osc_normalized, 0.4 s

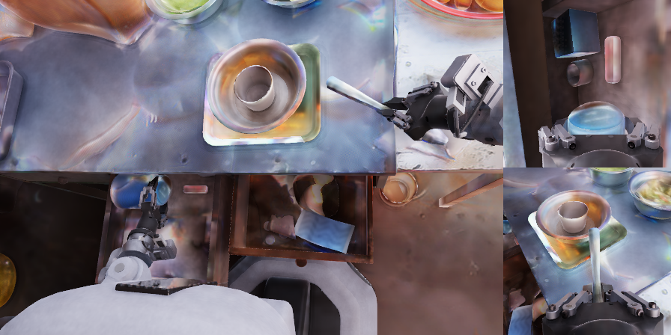R 419 -247 367, 35 57 -74, 85 -53 0, 13. L 312 317 95, 78 14 -61, -61 -1 -79, 80. Camera 152 -203 1059, 22 26 -94, 6 -97 -25

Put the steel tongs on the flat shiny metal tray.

[0.000, 0.002, 0.002, 0.000, 0.000, 0.000, 1.00, 0.000, 0.002, 0.002, 0.009, 0.000, -0.006, -1.00]
